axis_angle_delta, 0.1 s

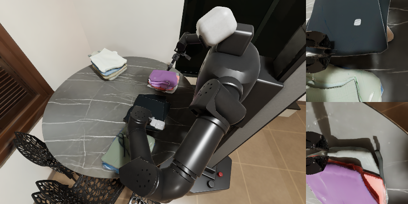R 416 -502 44, 28 53 -80, -12 84 52, 9. L 354 178 82, 24 -26 -93, -9 95 -29, 10. Camera 83 561 866, 27 -58 -77, -90 -43 0

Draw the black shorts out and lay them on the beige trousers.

right position: 0.0 0.0 0.0; gripper: 2.3
left position: -0.1 -0.1 0.0; rotation: -0.93 0.36 -0.09 0.6; gripper: 2.3
